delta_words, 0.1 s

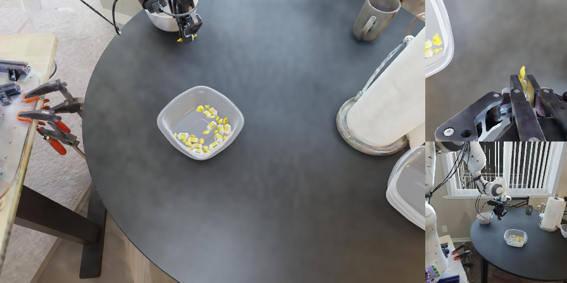R -61 463 521, 0 100 0, -49 0 87, 13. Camera 587, 1 89 46, 100 -1 0

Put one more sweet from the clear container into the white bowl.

R left 16 up 7 away 41 tipaway 0 close 13
